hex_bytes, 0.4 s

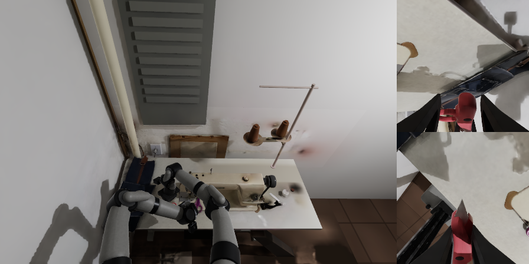R -134 1061 521, -18 96 -19, 67 26 70, 17. L -81 1076 469, -53 82 22, -70 -28 -66, 41. Camera 1207, 2 71 71, 100 -3 0

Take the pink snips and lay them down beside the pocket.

8148187DF802801800FE87FE7FE7F88027FF826FFF
